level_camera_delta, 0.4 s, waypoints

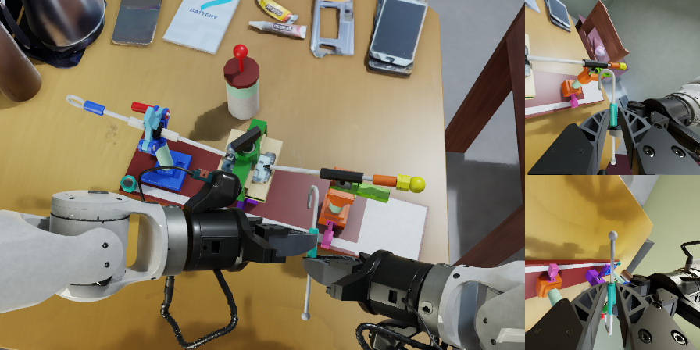R 63 676 188, -76 53 38, -65 -69 -33, 11. L 54 660 206, 89 43 15, 45 -76 -47, 21. Camera 834, 0 91 41, 100 0 0

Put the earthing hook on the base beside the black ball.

R492501503513508497489 L461476499500500500501
